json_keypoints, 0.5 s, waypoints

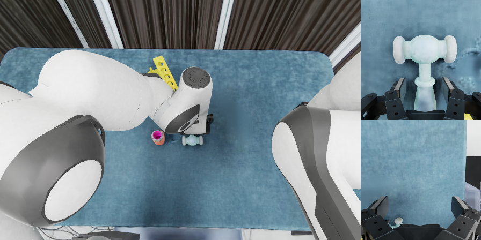R 324 -255 300, -1 -2 -100, -100 0 1, 85. L 460 -14 25, 0 0 -100, -10 99 0, 50. Camera 137 -12 849, 39 5 -92, 9 -100 -2
{"right": {"points": [325.3, -251.8, 419.8, 376.2, -254.5, 299.1, 271.2, -254.6, 300.5]}, "left": {"points": [460.0, -13.4, 145.0, 456.0, 21.1, 24.9, 463.3, -48.4, 25.1]}}

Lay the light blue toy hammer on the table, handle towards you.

{"right": {"points": [325.2, -251.8, 419.7, 376.1, -254.5, 299.1, 271.1, -254.6, 300.5]}, "left": {"points": [458.2, -12.4, 147.4, 454.3, 22.2, 27.4, 461.5, -47.4, 27.5]}}
